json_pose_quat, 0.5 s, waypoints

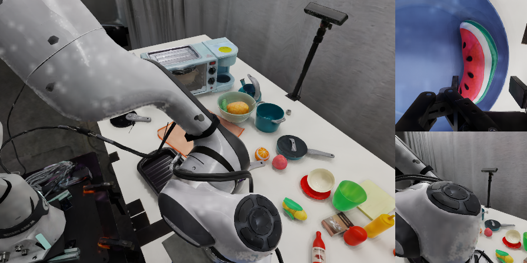R 397 -294 79, -4 28 -96, -13 95 28, 66. Camera 285 -463 690, 33 63 -71, 88 -47 0
{"arm": {"position": [0.397, -0.294, 0.079], "rotation": [0.013, 0.066, -0.988, -0.141], "gripper": 0.066}}

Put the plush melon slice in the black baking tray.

{"arm": {"position": [0.396, -0.282, 0.031], "rotation": [0.010, 0.070, -0.988, -0.139]}}
